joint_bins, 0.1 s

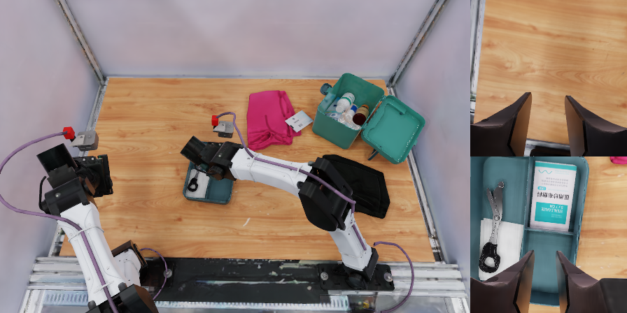R joints 60 123 101 -44 34 55, 305 82 91, 65 1 -76, -2 -100 -3, 23. L joints 33 47 51 -53 16 19, 200 389 194, 67 11 -73, 14 -99 -2, 37. Camera -170 18 979, 50 2 -87, 2 -100 -1

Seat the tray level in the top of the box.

130 133 135 125 129 131 64 127 127 127 128 128 127 110
